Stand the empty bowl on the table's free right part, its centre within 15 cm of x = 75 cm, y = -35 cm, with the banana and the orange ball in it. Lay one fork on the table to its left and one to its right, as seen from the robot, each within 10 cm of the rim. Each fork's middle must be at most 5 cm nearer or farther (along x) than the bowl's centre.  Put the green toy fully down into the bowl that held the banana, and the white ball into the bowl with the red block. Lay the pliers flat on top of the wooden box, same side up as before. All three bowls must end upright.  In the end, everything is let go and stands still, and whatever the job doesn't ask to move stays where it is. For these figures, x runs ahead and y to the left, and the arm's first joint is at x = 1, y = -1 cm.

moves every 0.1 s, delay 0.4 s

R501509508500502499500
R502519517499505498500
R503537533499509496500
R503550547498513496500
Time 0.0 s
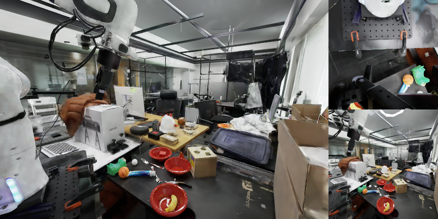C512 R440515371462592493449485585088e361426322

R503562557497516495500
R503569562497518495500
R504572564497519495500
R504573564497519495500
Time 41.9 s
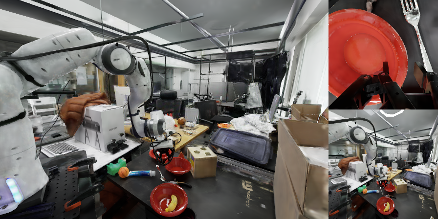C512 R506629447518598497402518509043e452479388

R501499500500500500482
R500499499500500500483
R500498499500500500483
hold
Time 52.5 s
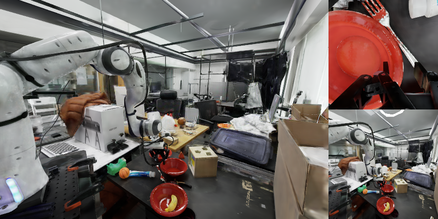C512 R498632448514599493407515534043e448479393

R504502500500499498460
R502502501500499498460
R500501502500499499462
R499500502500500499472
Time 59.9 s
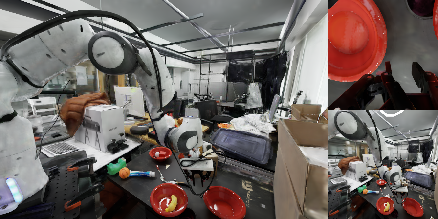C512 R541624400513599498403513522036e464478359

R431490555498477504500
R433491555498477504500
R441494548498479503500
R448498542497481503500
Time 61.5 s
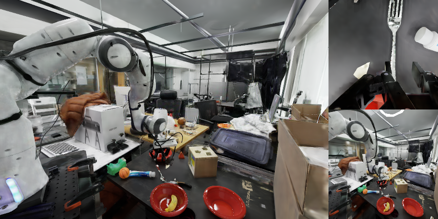C512 R495625442498600500405498470036e457474376

R503500497
R502499498
hold
hold
hold
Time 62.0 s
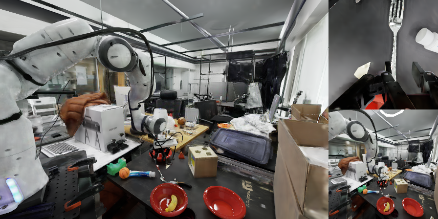C512 R495626442499600500405499469036e457474376

hold
hold
hold
hold
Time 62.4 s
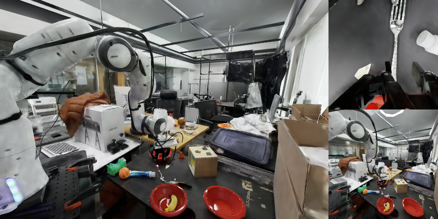C512 R496626441499600500405499468036e457474376

hold
R499513499500500500494
R499527498500499500494
R499539499500499500493
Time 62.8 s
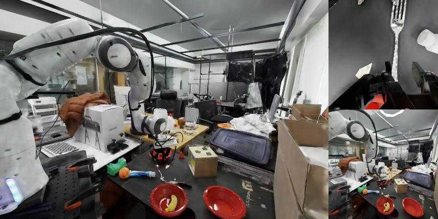C512 R496625442500600500405500469036e457474376

R499547501
R501544504
R503537506
R505528507
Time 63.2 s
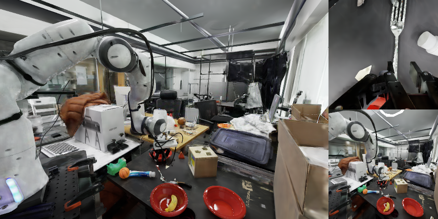C512 R495629440500600499405500469030e457476378

R506522507
R506516506
R505512506
R504510505
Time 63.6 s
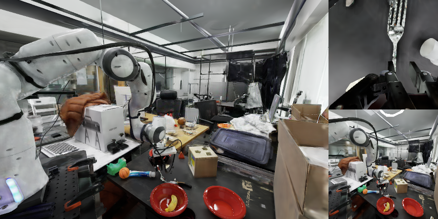C512 R494638440500600499405499468028e458482380

R503509505
R502508504
R502508504
R502508503501500500473
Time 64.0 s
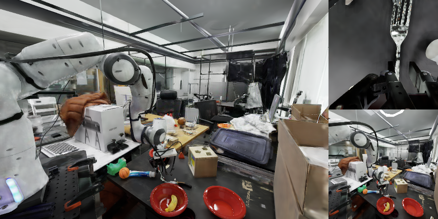C512 R495640440500600499405500468028e458485380

R501506503500500500473
R501504502500500500477
R501501501500499500487
R500500500500499500494
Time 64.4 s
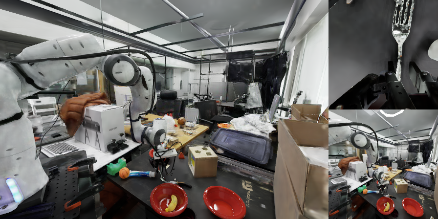C512 R495641441500600500405500469024e458486380

R499500499500500501494
R499500499500500501494
hold
hold
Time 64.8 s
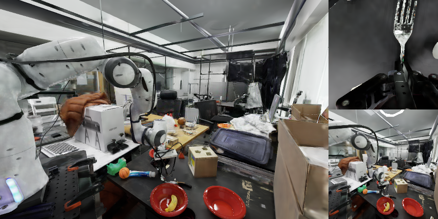C512 R496642441500600500405500468007e458488381

hold
hold
hold
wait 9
R499491499
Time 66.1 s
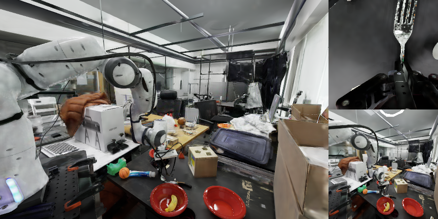C512 R496642441500600500405500468007e459488380

R498482498
R498469497
R498456496
R504441485499505500494
R510430473499510500494
R523437452499520500494
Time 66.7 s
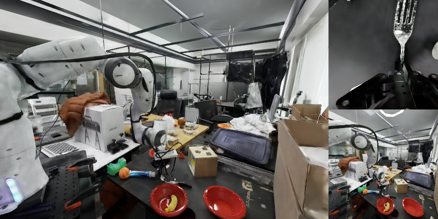C512 R496641442499600500405500468007e459486379

R532448435499529500494
R537463423499535500494
R539475419499539500494
R541482421498540499494
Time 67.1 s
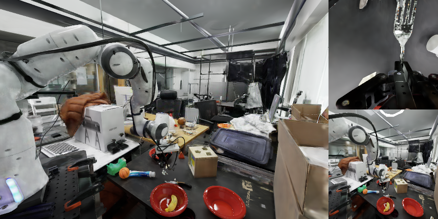C512 R501627438499600501403500476007e459477374

R544484426499541499494
R552486436499541498494
R560487445499541498494
R568493474499540498494
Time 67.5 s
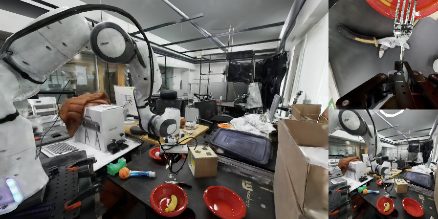C512 R515620415498600501401498511007e460469363

R573499501499539499494
R567512528499537499494
R561522542498534499494
R549533541497527498494
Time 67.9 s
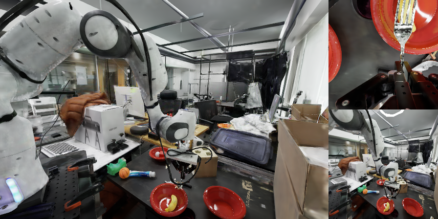C512 R531617396499600501412498548007e462471357

R541539535497521497494
R533543523497514497494
R527545513498509497494
R522542506498506497494
